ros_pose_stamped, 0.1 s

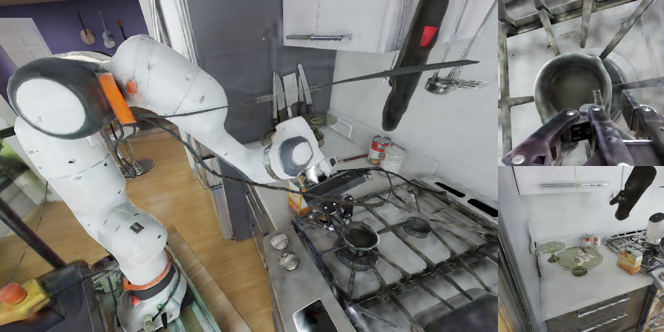R 457 -337 88, 4 -54 -84, -80 49 -35, 22. Camera 50 -480 589, 50 66 -56, 75 -65 -10
pose: {position: {x: 0.4565, y: -0.3372, z: 0.0880}, orientation: {x: 0.434, y: -0.856, z: 0.261, w: 0.110}}
gripper: {position: 0.0223}

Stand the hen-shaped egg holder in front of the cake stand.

pose: {position: {x: 0.4731, y: -0.2927, z: 0.1389}, orientation: {x: 0.400, y: -0.877, z: 0.246, w: 0.099}}
gripper: {position: 0.0468}
